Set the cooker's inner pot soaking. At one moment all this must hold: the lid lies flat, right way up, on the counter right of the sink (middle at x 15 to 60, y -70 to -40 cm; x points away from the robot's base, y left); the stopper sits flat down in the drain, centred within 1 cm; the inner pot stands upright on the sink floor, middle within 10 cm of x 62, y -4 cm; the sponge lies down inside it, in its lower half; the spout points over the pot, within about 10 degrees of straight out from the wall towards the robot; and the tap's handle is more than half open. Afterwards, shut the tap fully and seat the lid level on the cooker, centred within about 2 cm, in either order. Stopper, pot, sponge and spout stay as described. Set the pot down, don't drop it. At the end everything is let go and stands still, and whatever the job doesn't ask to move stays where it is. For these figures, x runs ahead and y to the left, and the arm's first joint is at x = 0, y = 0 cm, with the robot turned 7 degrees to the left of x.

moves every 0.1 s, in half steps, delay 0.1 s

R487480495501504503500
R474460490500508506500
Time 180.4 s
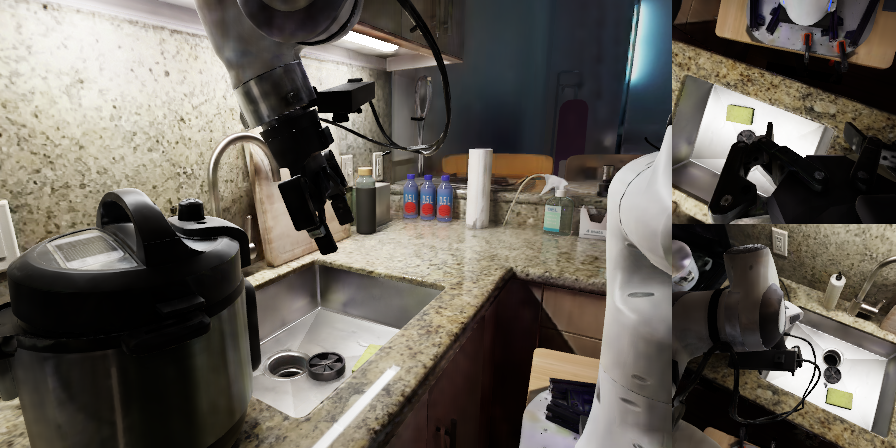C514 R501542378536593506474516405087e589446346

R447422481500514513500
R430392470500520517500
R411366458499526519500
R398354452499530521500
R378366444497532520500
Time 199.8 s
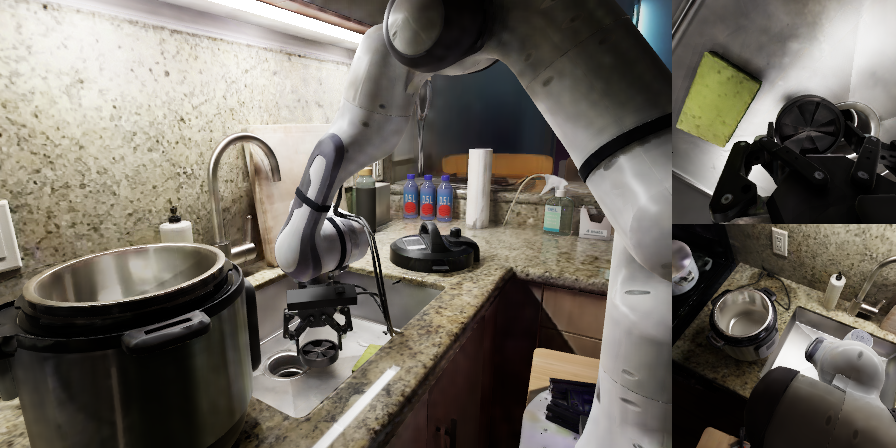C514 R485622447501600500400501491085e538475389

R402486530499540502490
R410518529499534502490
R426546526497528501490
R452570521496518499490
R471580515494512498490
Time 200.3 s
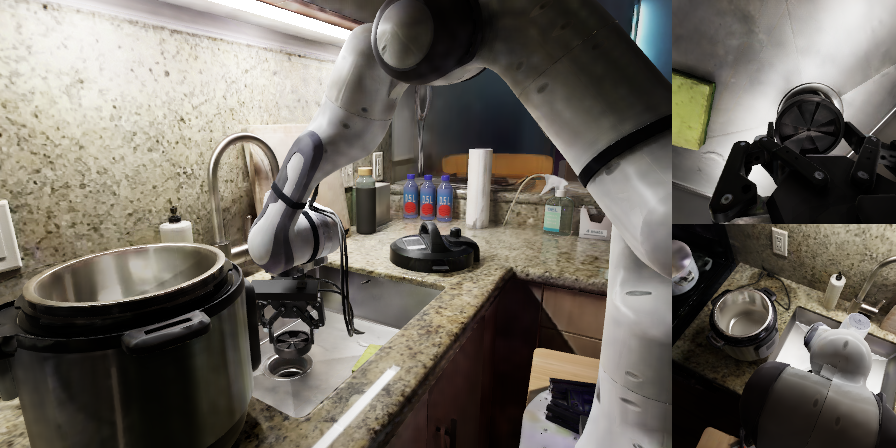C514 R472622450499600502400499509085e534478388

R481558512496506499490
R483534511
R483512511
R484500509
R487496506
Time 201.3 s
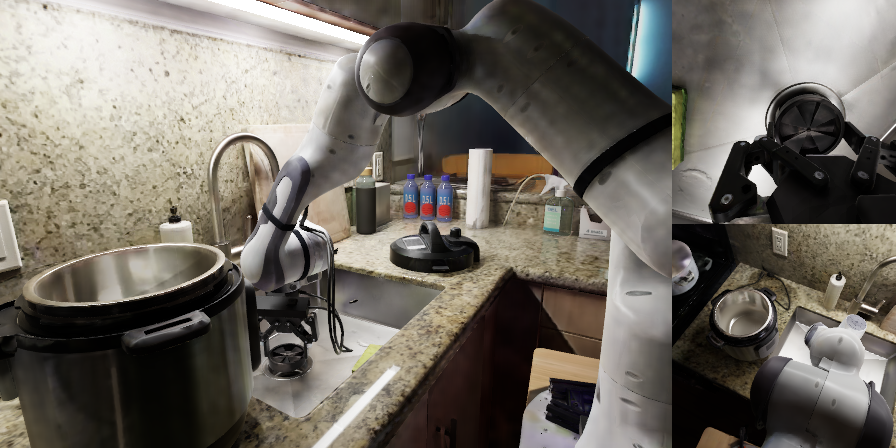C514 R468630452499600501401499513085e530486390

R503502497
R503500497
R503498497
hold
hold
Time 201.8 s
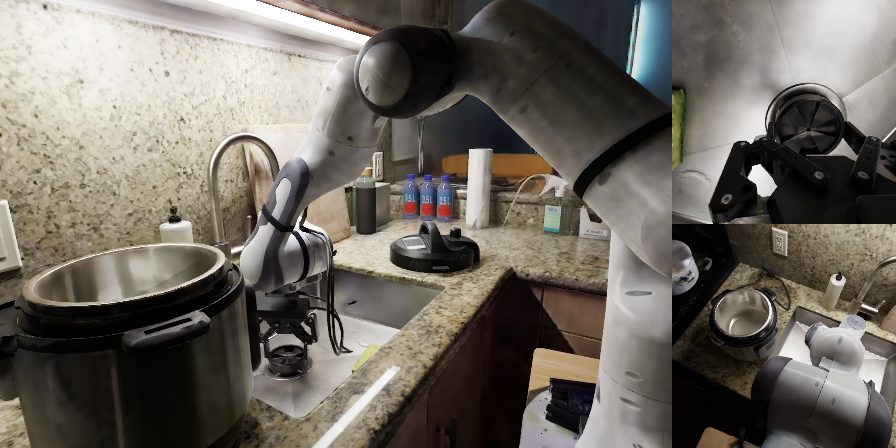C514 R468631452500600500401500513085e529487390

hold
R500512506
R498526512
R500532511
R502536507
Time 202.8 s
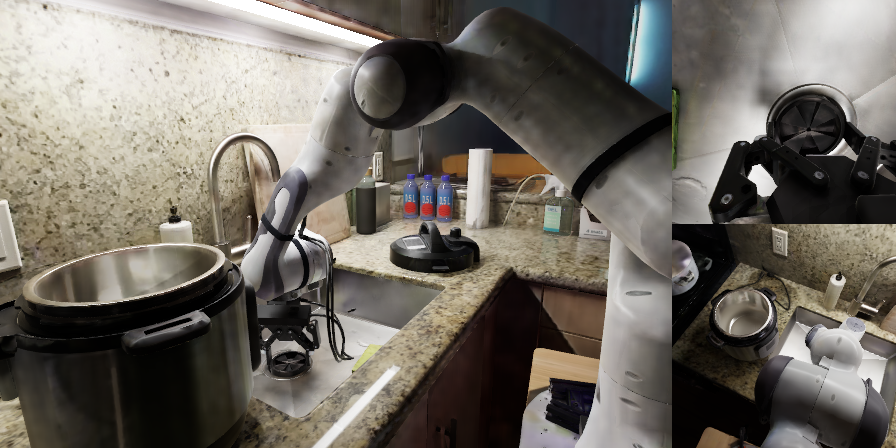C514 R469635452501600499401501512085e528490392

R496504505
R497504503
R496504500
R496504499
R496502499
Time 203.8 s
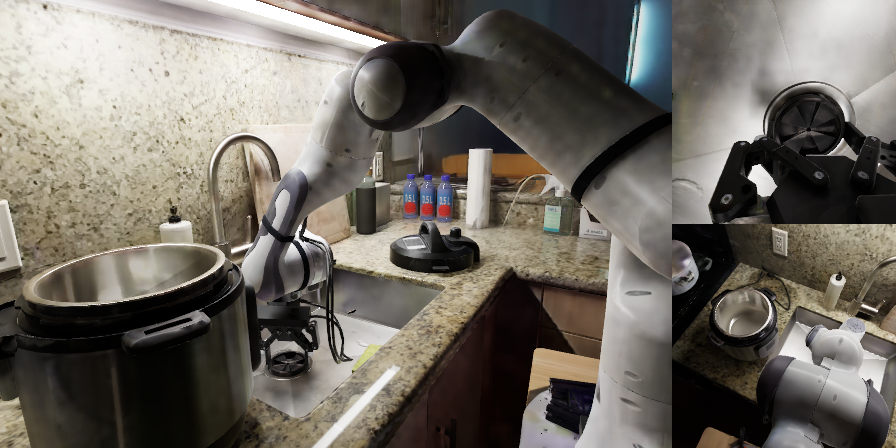C514 R469636453500600500401500513085e528491392

R501496498
R501496498
R501494498
R501474498499504497500
R503452497499506497500
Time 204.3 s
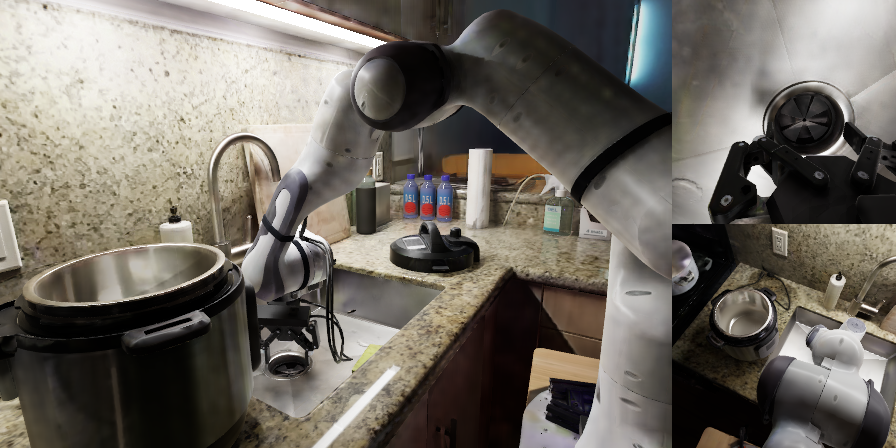C514 R468636453500600500401500513087e529490392

R508422496498510495500
R515398493496514492500
R537400486496516492500
R557412478497518490500
R595440467498518489500
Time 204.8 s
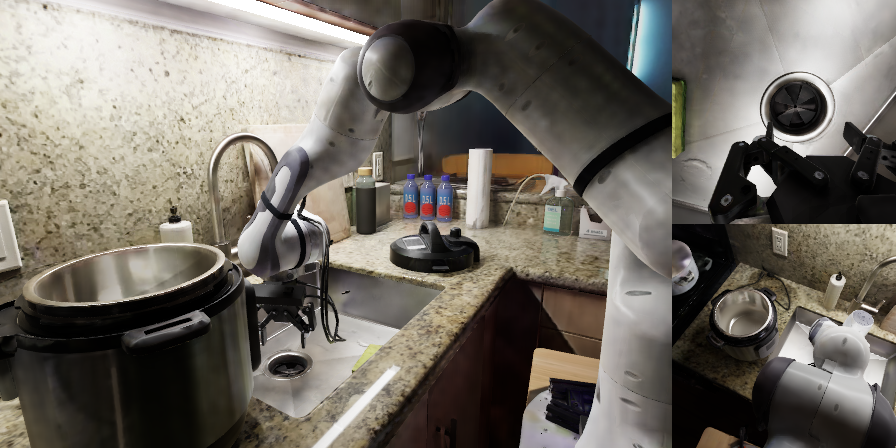C514 R467624456499600500401499517087e532484390

R624464459496520488500
R656478453497522486500
R674484449498524489500
R681482450499524491500
R681482448498526493500
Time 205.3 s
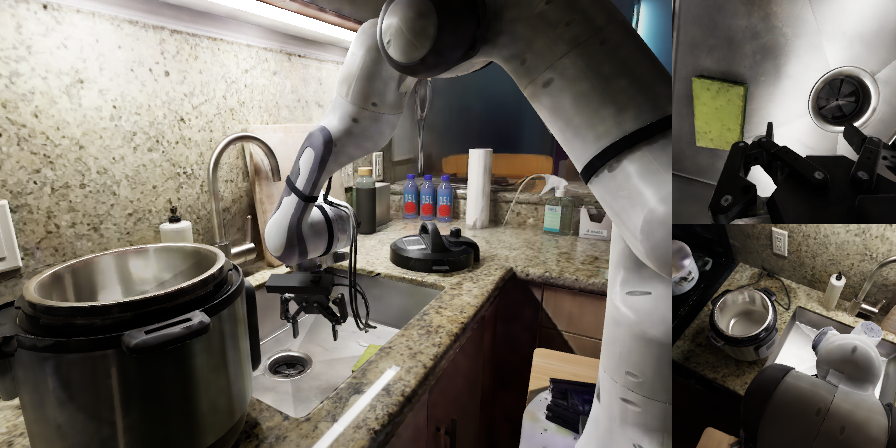C514 R489620452505600497404505527087e538474387

R664482450500524496500
R644482455500520496500
R606492462501516498500
R573502470501512498500
R543502477502508501500
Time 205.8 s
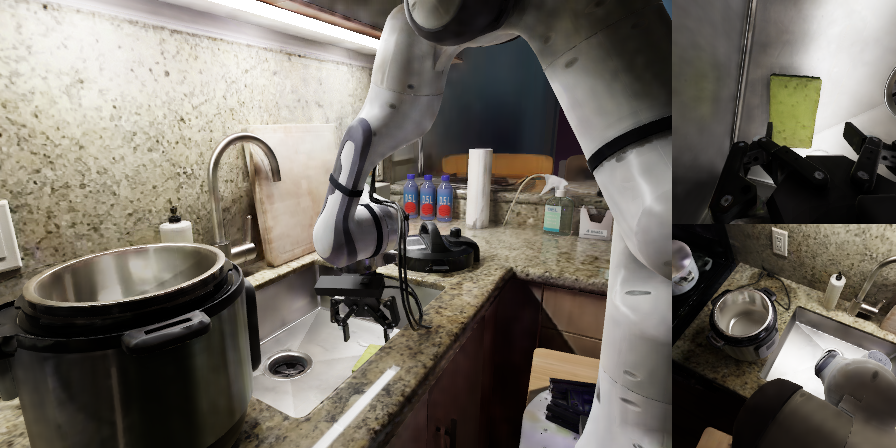C514 R515621447509600495408510538087e546466385

R523500485
R512494490
R507490494
R507490494
R507490494
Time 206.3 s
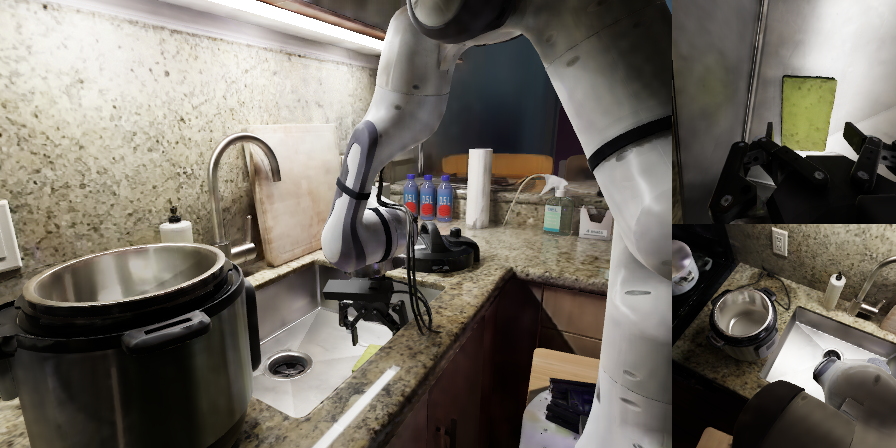C514 R518622445509600495409510539087e547466385

R507490494
R506492496
R503494497
hold
hold
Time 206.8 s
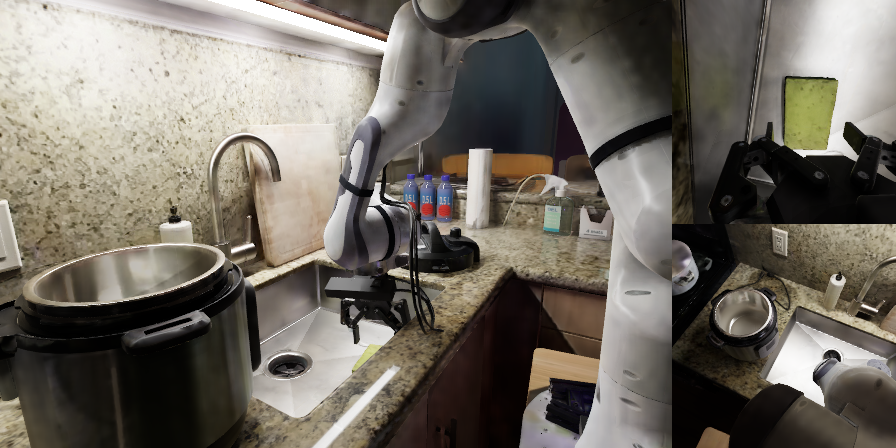C514 R519621444508600496409509540087e548464384

hold
hold
hold
hold
hold
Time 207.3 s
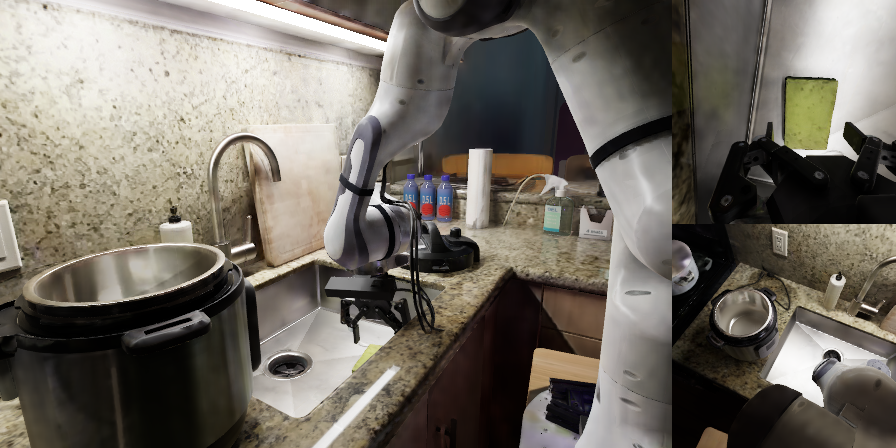C514 R519621444508600496409509540087e548464384

hold
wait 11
R492512505500504500500
R486522510500508500500
R488534510500508500500
R489542507
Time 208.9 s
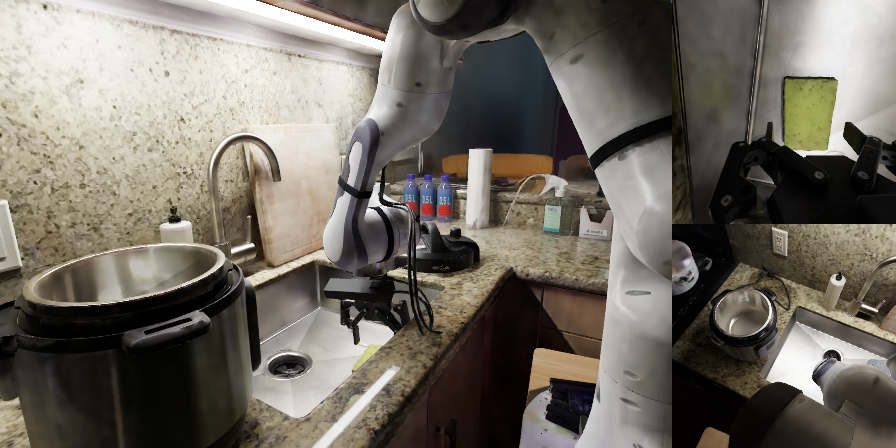C514 R519622445508600496410509543087e547466385

R490546503
R493544502
R496542499
R500538494
R500526496
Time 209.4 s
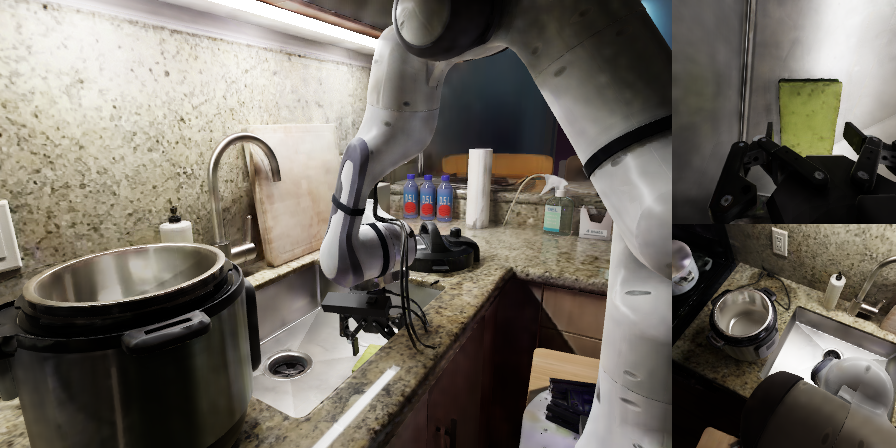C514 R519630444509600496411510544087e543470387

R499516497
R497506501
R495500502
R495500502
R496500500
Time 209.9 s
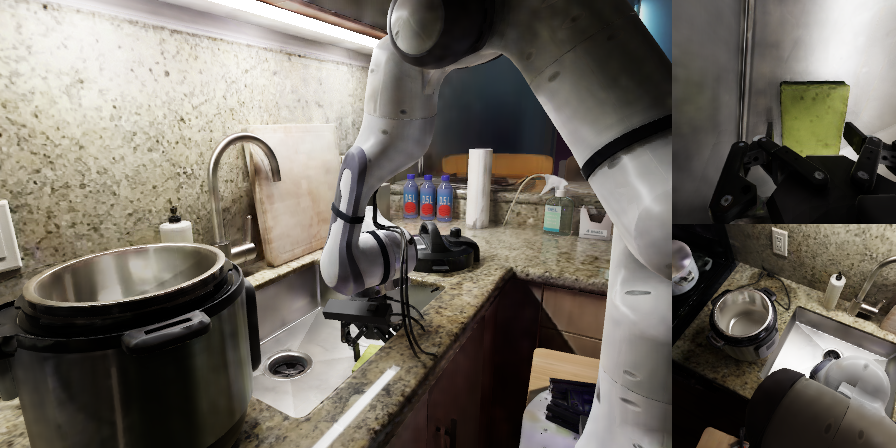C514 R519632444509600496411510545087e541472389

hold
hold
hold
hold
hold
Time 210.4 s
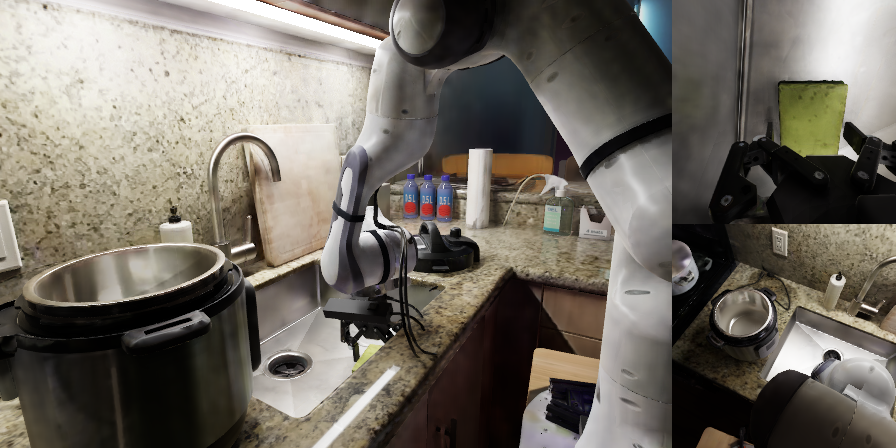C514 R519632444508600496411509544087e542472390

hold
hold
hold
R501498498500500500460
R501498498500500500460
R501498498500500500460
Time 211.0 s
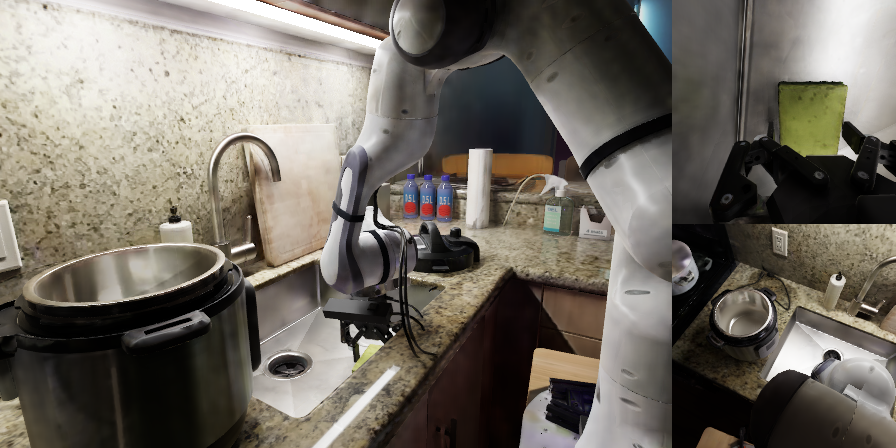C514 R518632444508600495411509544074e542472390

R501496498500500500460
R501496498500500500460
R501496498500500500460
R501496498500500500460
R501496498500500500460
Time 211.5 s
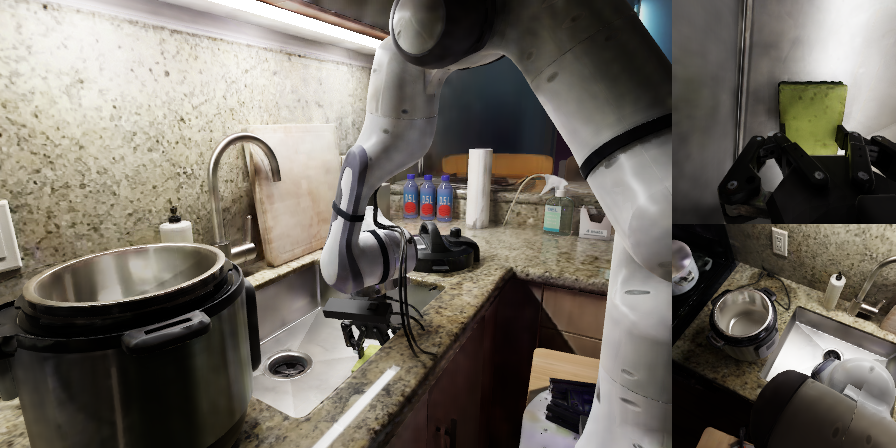C514 R518632444508600495411509544060e543472390

R504472501
R505450504
R503408497498498499490
R502376484497494497490
R486348457497490497490
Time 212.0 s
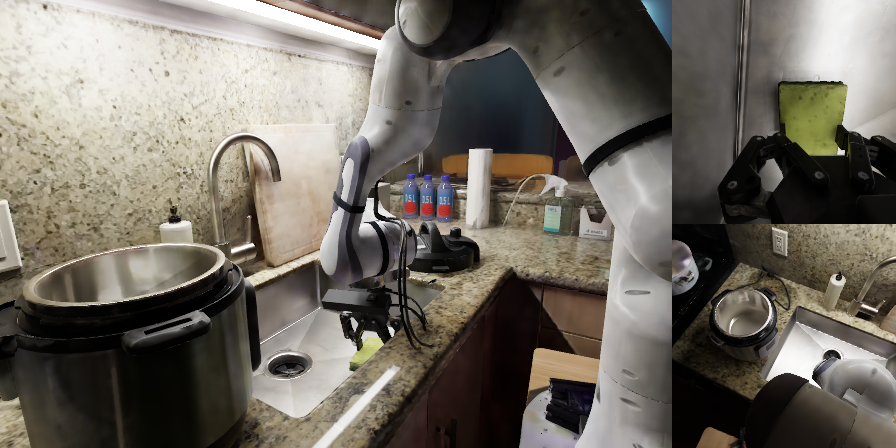C514 R517626446506600496410507544060e545468387

R474334433499488497490
R464328412499486497490
R461328403499486497490
R463330403501486498490
R466332408501488498490
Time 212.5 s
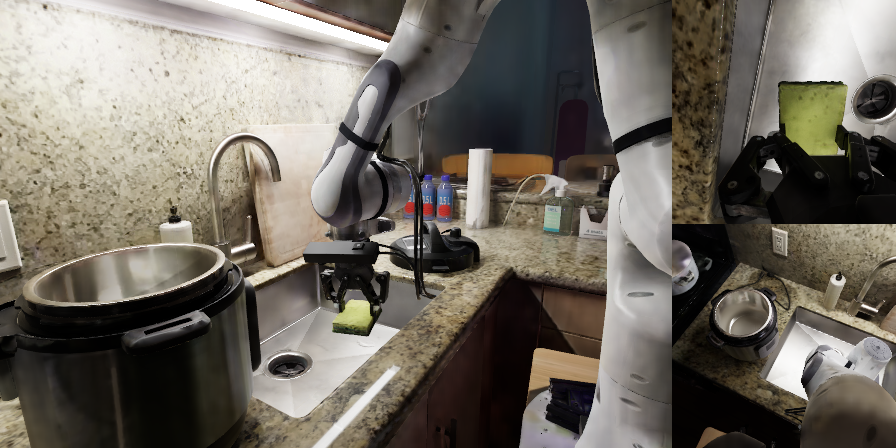C514 R507597436506600496406507534060e561454372

R466336413501488498490
R462340418503488497490
R455344421503488497490
R449344426506488496490
R440346431506486496490
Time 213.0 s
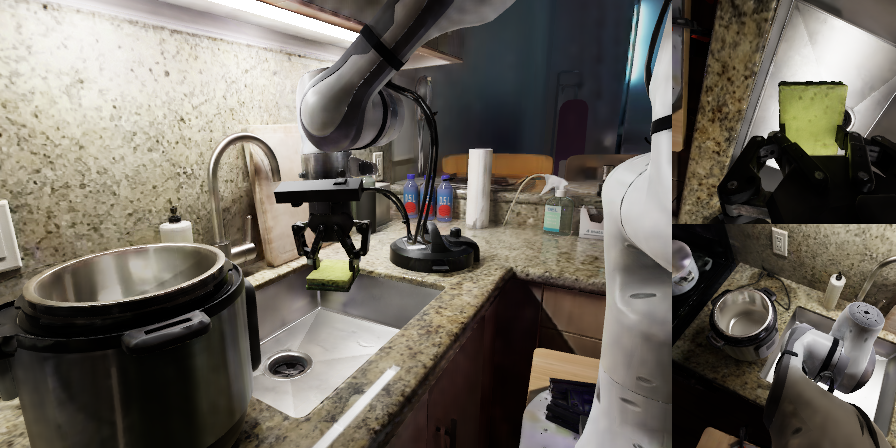C514 R495565416503600495403504523060e582446359

R436350436507486494490
R429356439507488494490
R422360439507488494490
R409376428507488494490
R401392416505488493490
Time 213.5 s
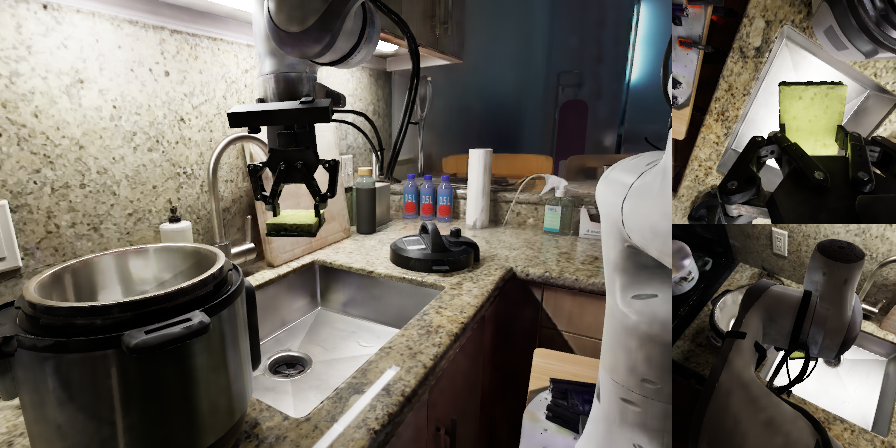C514 R482540402501600497401502511060e588446355

R391424398505490493490
R382454388502490494490
R376486379502490494490
R373506376501492492490
R377514382501492492490
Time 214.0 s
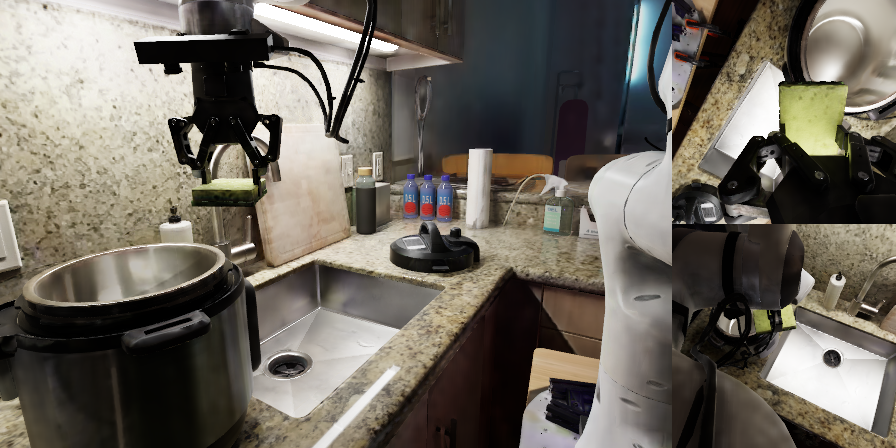C514 R463526379499600499400499499060e581446353

R382516388501494492490
R402514413500496494490
R420510434500500494490
R448506468502504494490
R467504490502506494490
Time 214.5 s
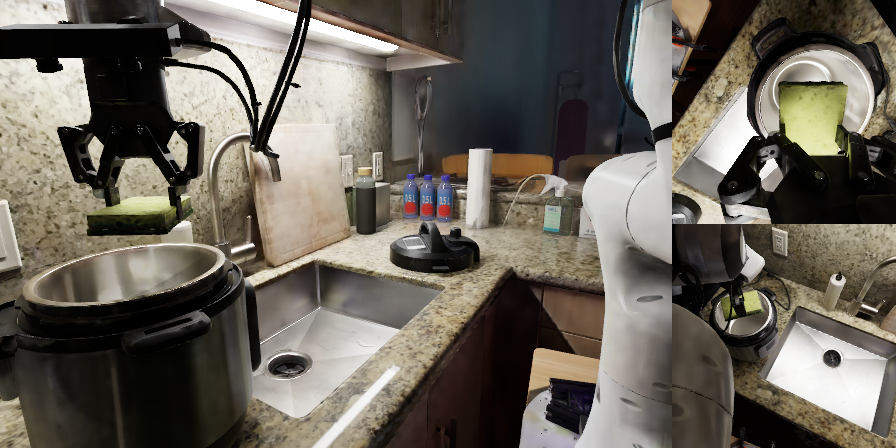C514 R446528359500600499400500490060e567449352

R483502505502508494490
R490502509503508492490
R495502509503508492490
R493504508502508494490
R493504508502506494490
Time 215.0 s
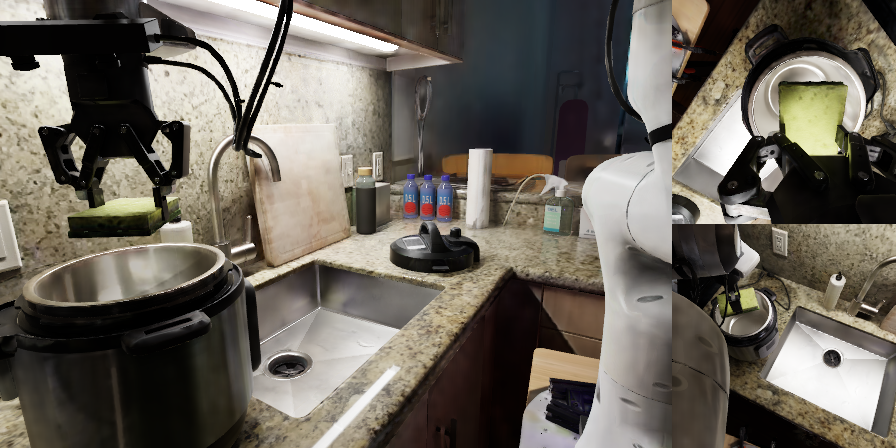C514 R444528357501600499400501491060e563450352

R495506509
R497504509
R499500508
R502498507
R502496505
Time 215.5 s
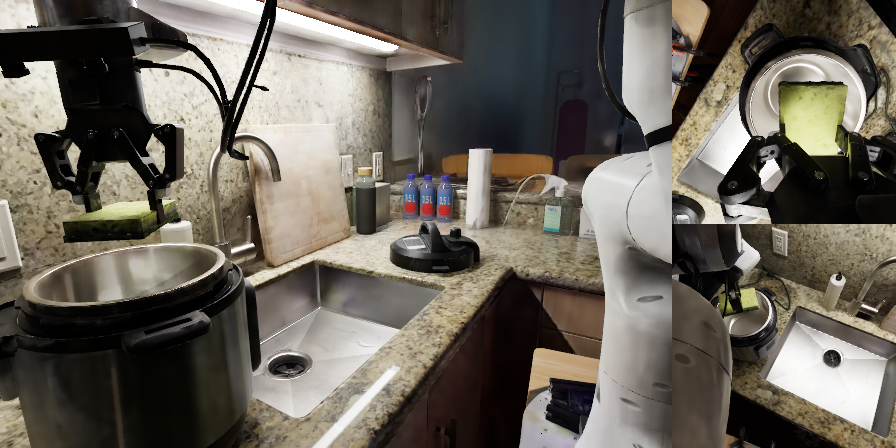C514 R442529358503600499400503493060e561451353

R503498503
hold
hold
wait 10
R501522498
R497544497
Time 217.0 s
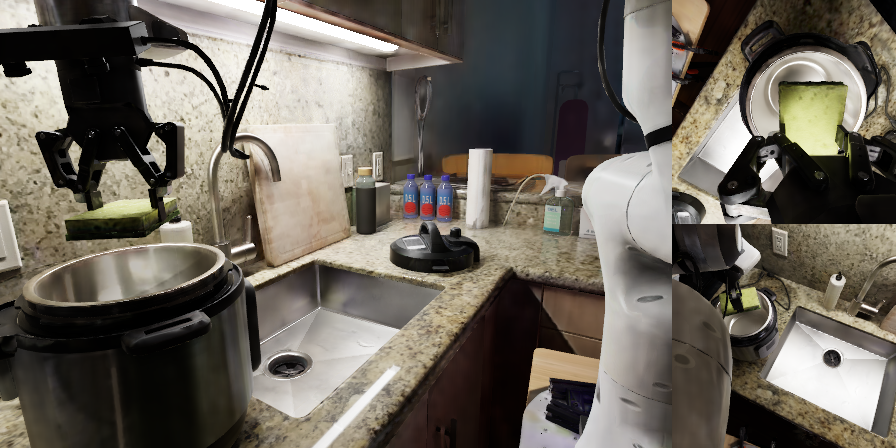C514 R443529358503600500400503493060e560451353

R492586497
R484620498
R481656499
R481676499
R483670500
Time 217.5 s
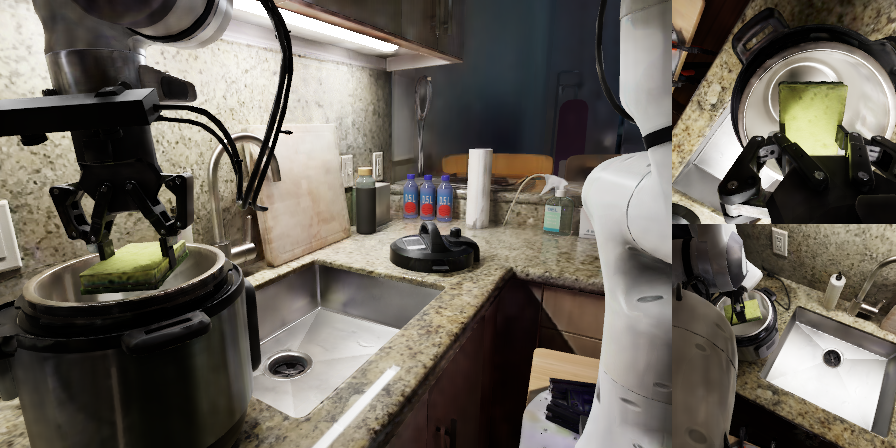C514 R444545358505600500400505493060e558451353

R483656500
R483618500
R481586499500502506490
R481548499500502506490
R481524499502502507490
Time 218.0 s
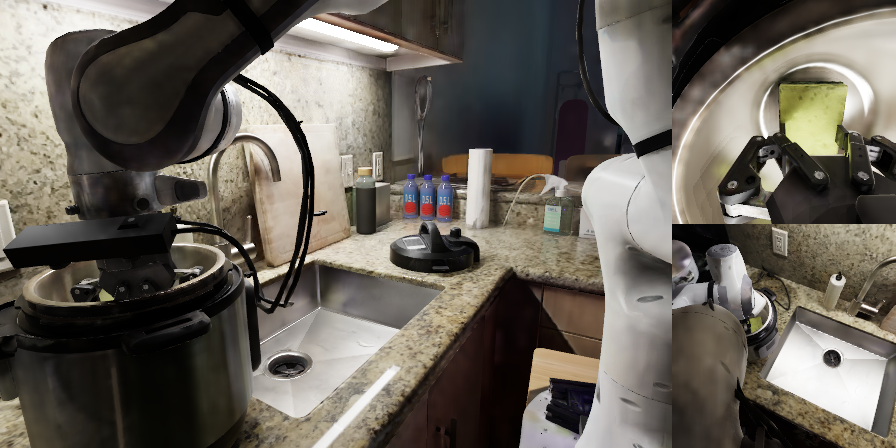C514 R444570358505600499400505492060e551455353

R481512499502502507519
R481508499500502506519
R481506499500502506519
R483504500500502504512
R483482500
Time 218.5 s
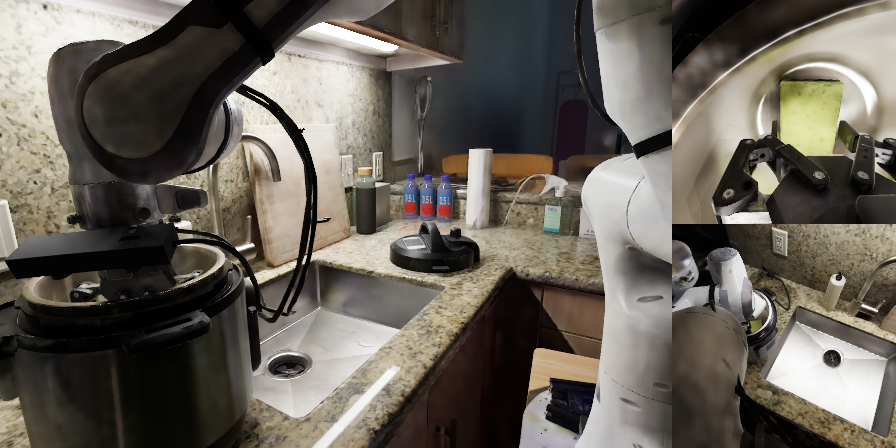C514 R444572358505600500400505492079e551455353

R483462500
R483420500500502504460
R487386500500502504460
R490352498499502504461
R492336497499502504472
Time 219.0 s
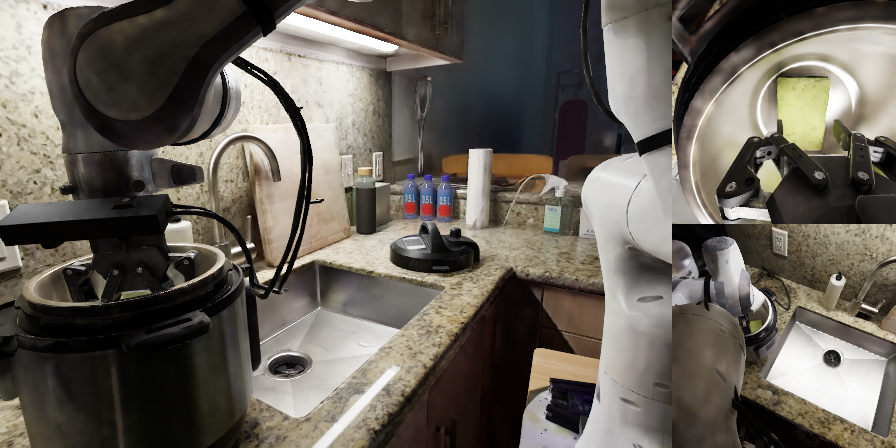C514 R442562358502600500400502492060e554453353

R501346498499502504482
R507366498497502503492
R526402499
R540430500
R570462502
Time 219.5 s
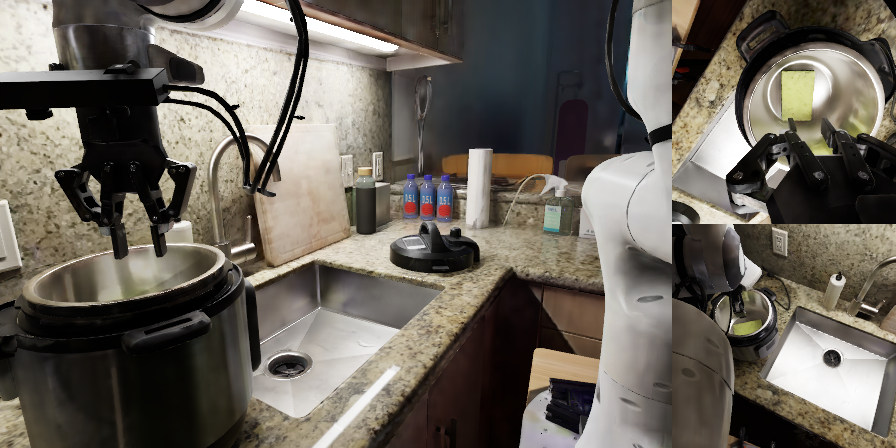C514 R446534358500600501400500493037e566449352

R594484505
R603506504
R601518503
R577532501
R549546499494498504500
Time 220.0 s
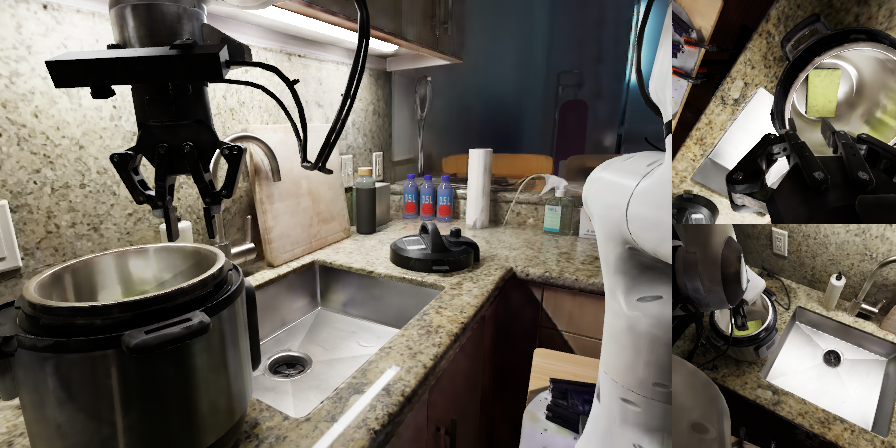C514 R461533360503600502400503494037e577446351

R520554499495498507500
R501560498495498507500
R492544499495498507500
R485524499495498507500
R484508498495498507500
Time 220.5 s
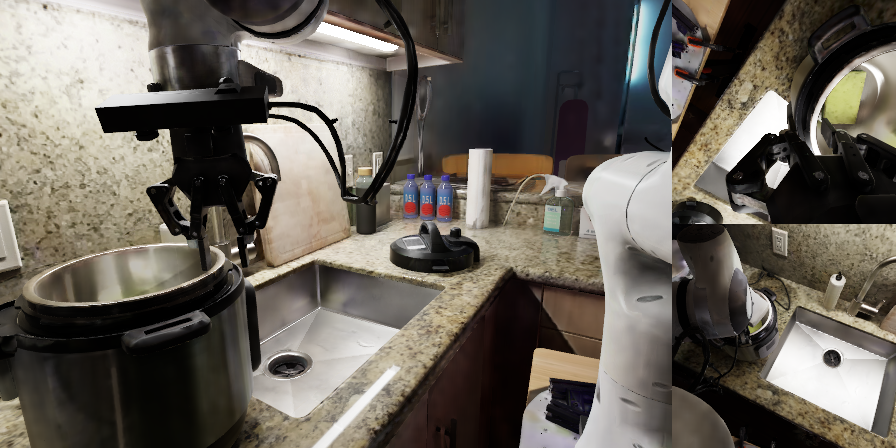C514 R467542360503600502400503494037e582446351

R481502499495498507500
R481500499495498507500
R481500499495498507500
R484502496494500504500
R489502496
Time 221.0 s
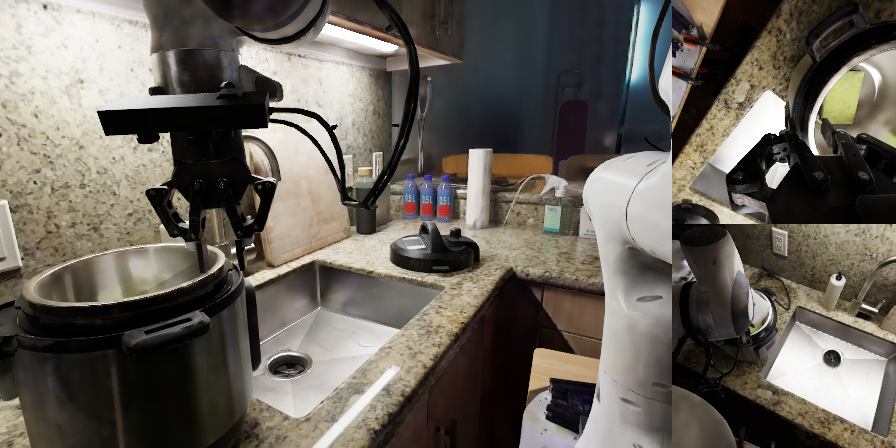C514 R466542360501600501400501493037e582446351

R493502495
R495504496
R497504497
R496502499
hold
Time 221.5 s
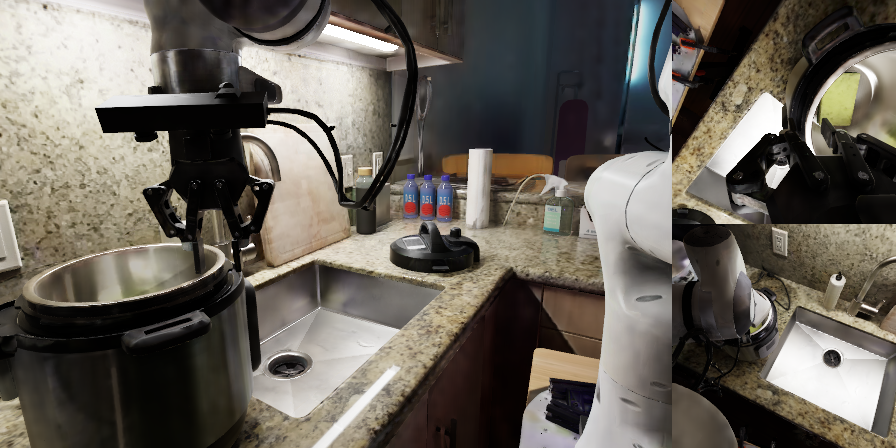C514 R465543359500600500400500493037e582446350

hold
hold
hold
hold
hold
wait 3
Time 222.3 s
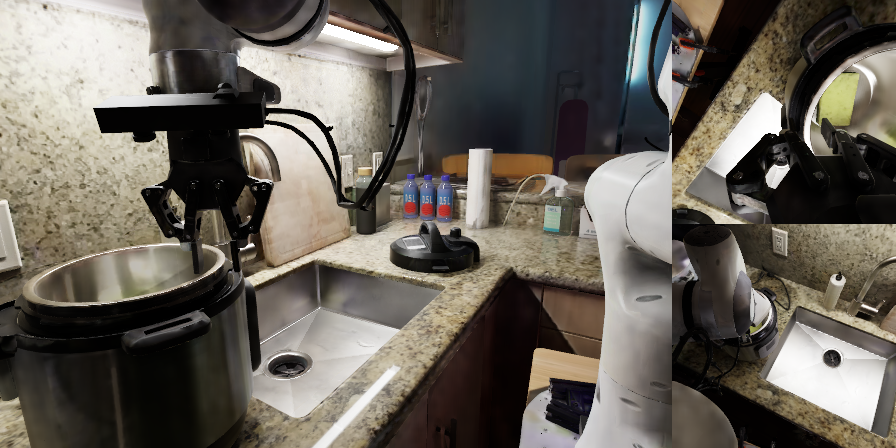C514 R465543360500600500400500493037e582446351

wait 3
R503500499500500500463
R503500499500500500463
R503500499500500500466
R503500499500500500477
R503500499500500500486
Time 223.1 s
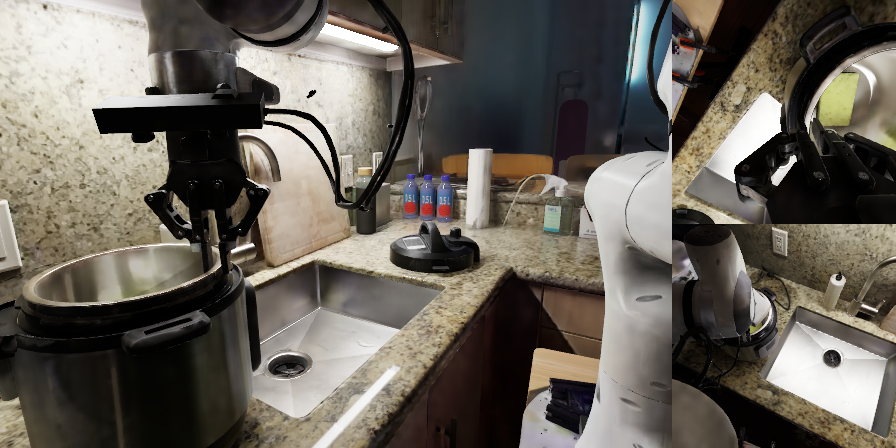C514 R465543360500600500400500493014e582446350

R503500499500500500486
R503500499500500500486
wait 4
R508498501498500510490
R515496501499500519490
R517488500499500519490
R517480500498498516490
R515462499500498511490
R513444500499498508490
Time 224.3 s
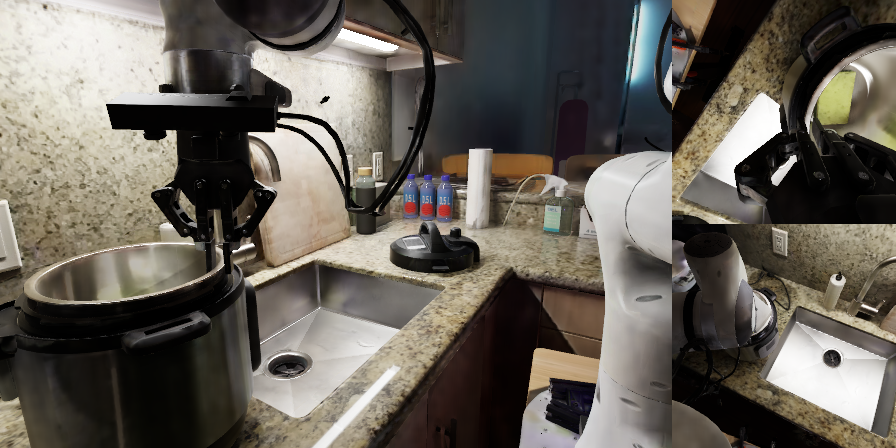C514 R465542360494600499400494494014e586446350

R513426500500498506490
R513410500
R511398500
R511394500
R508394501
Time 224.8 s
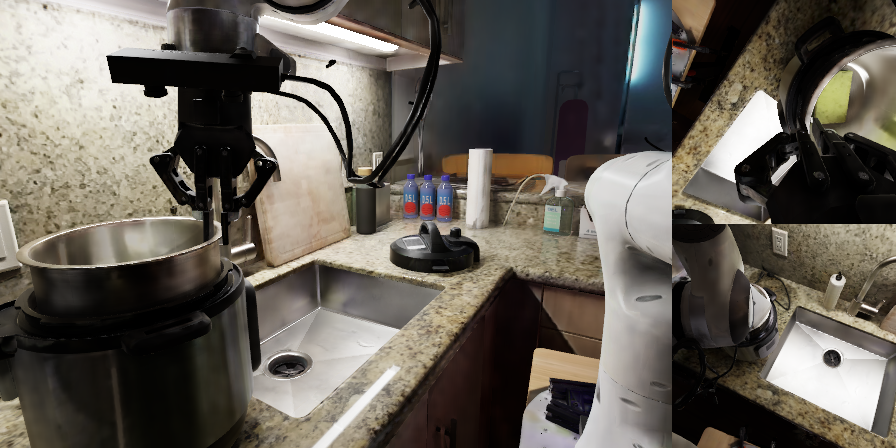C514 R466532359491600500401491494014e590446349

R508396501
R506398502
R506398502
R503398503
R503398503
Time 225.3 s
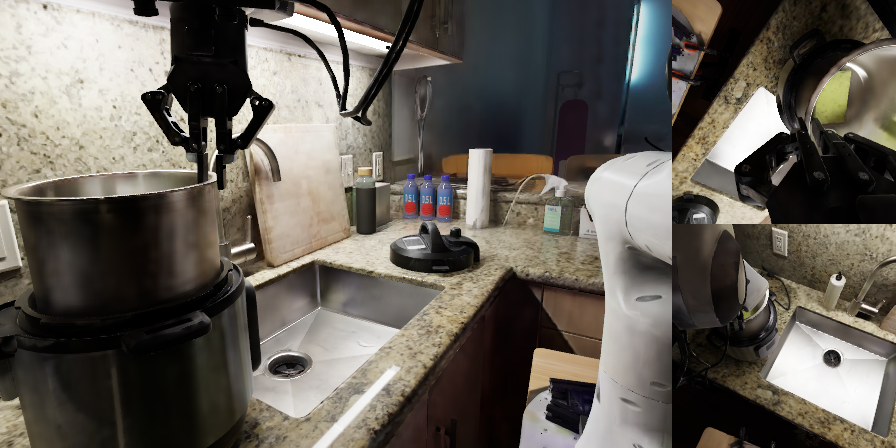C514 R466517359491600500401491494014e592446349

R505398508
R508398512
R519412528499498497490
R526426544
R547448575499498497490
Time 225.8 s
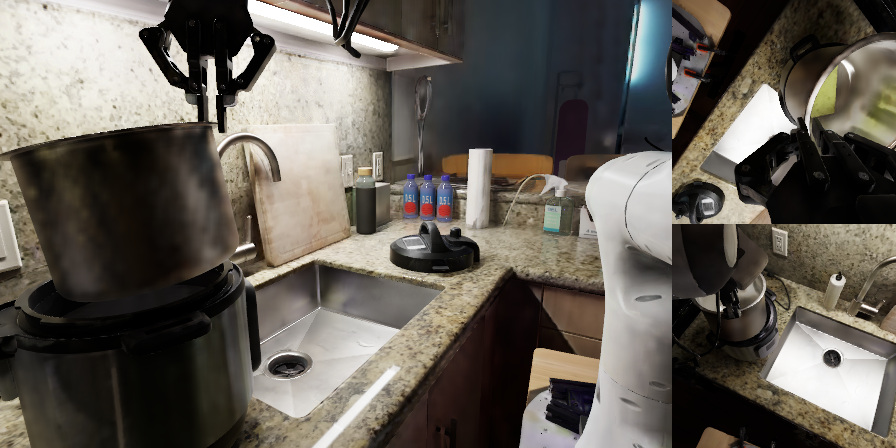C514 R468502361493600499400493493013e593446349

R563466600
R583478627501500496490
R602488644502502494490
R614502653503502492490
R619512657505500491490
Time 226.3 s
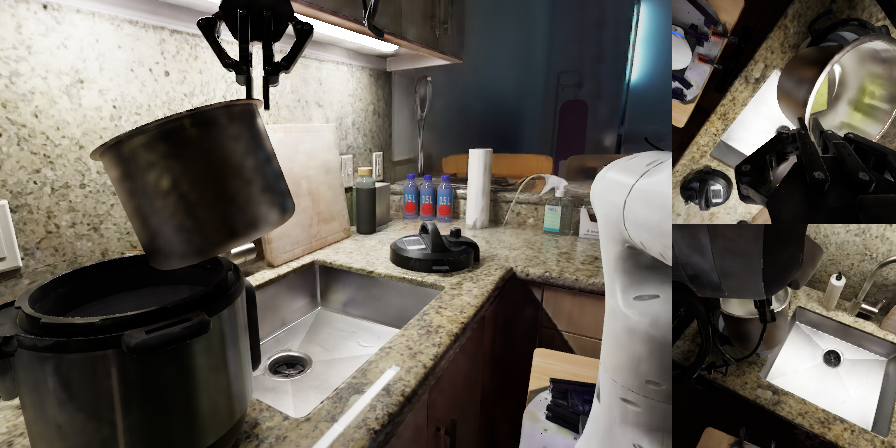C514 R479497378494600497400494493013e597446349

R612534652506500489490
R600550644506498489490
R579582632505498491490
R558604626507498494490
R529622617508498501490
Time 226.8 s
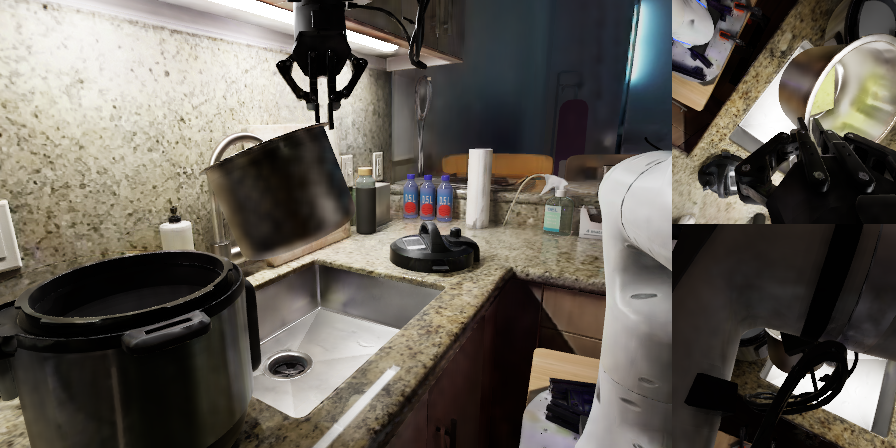C514 R497506405501600496400500494013e602447350

R510636612508498501490
R500642609508498503490
R496644607508498501490
R494644609510496502490
R492644608508496501490
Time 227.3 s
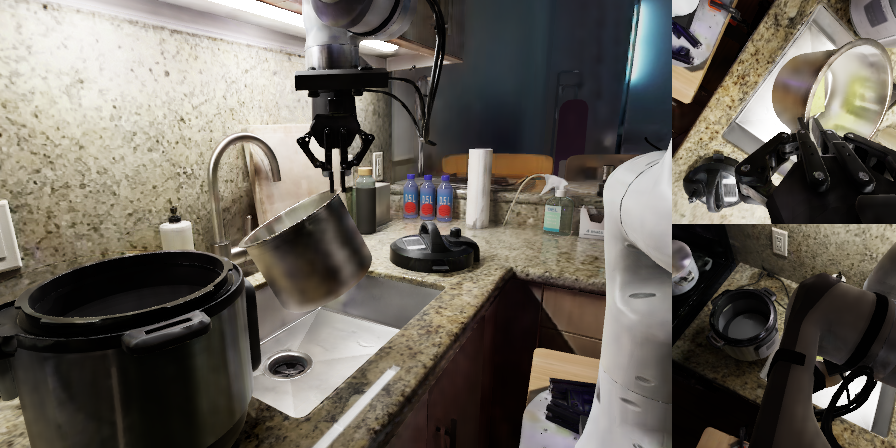C514 R500533422501600496400500494013e595446354

R488644607508496501490
R485644605506498502490
R477644602506498502490
R475646602505498504490
R476642589506498502490
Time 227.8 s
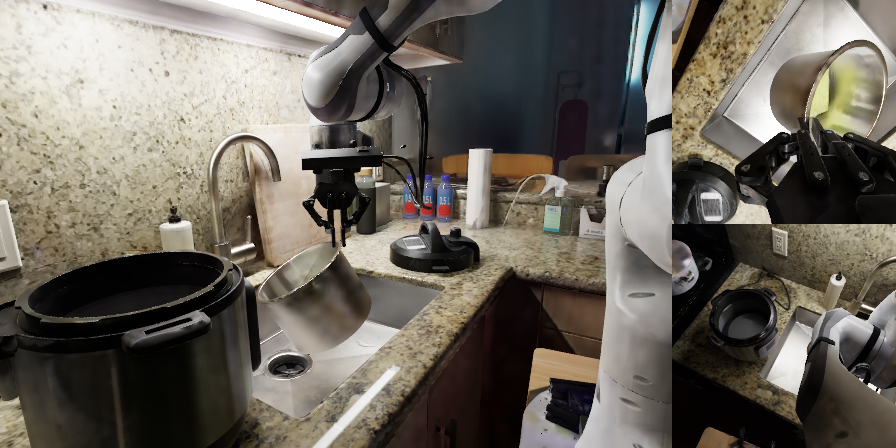C514 R500562439501600497400501494013e578447363

R476636581
R477608562506496502490
R477584549506496502490
R500500500500500500490
R500500500
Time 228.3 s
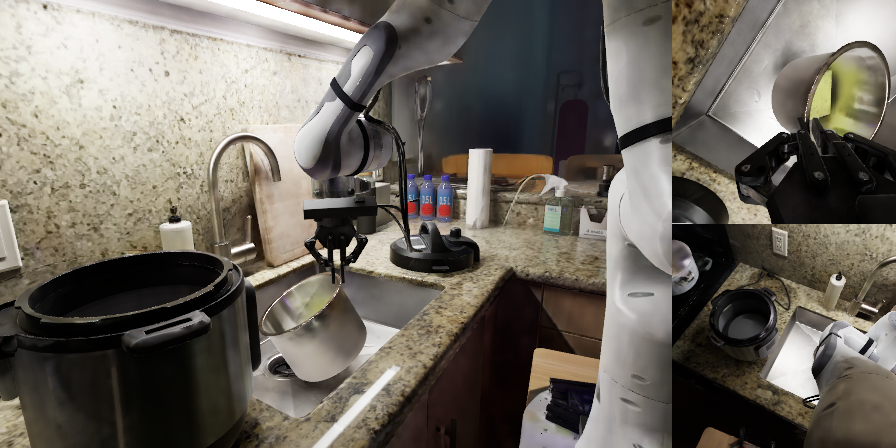C514 R499583447501600498400501495013e562452371

R504484495
R504482495
R495472496
R487462495
R468464501500500506490
R448470508500500513490
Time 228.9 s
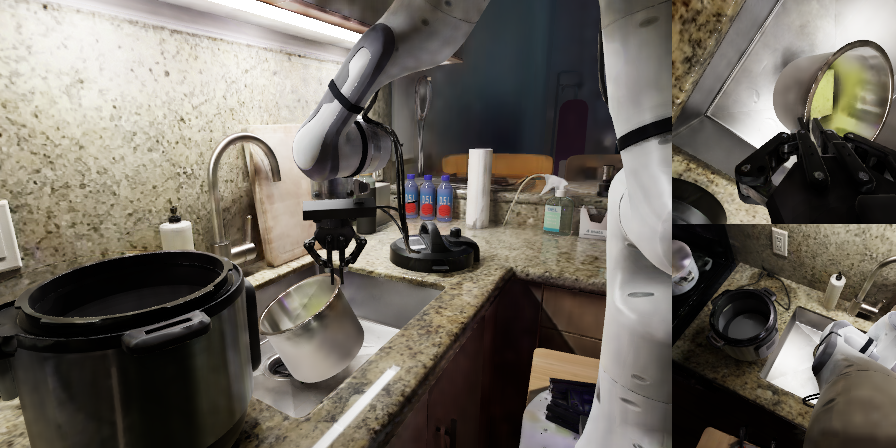C514 R498582447501600497400501495013e562453372

R444484513498500523490
R448502519498500527490
R469520525501498532490
R491532529502498535490
R512536526503498533490
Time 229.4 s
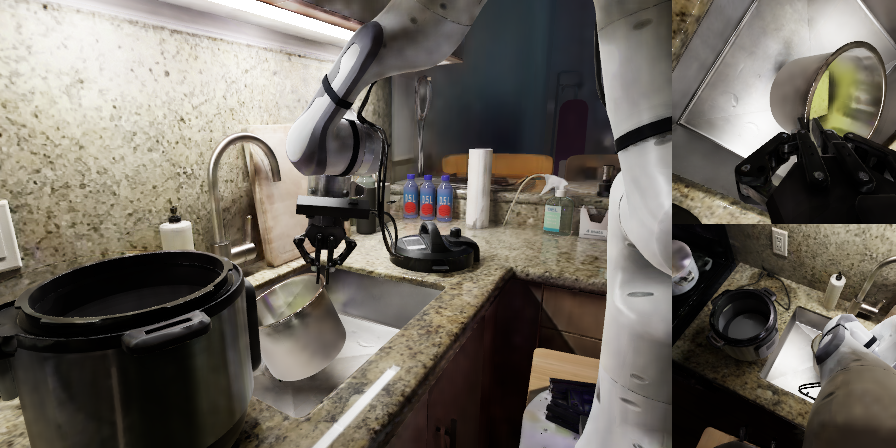C514 R490583447487599494401486496013e561454373

R522534521503498531490
R519518513503498520490
R510508508505498510490
R500500504507498505490
R496498505508498503490
